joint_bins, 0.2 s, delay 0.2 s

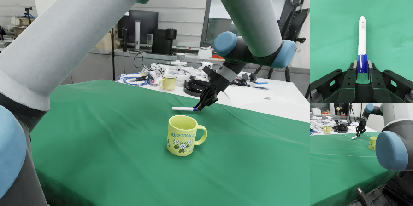R joints -208 -42 71 -95 -73 -147, 672 -126 38, -21 45 -87, 91 42 0, 16. Camera -22 -206 352, 83 36 -42, 41 -91 4

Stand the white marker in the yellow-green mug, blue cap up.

128 128 128 128 128 128 1
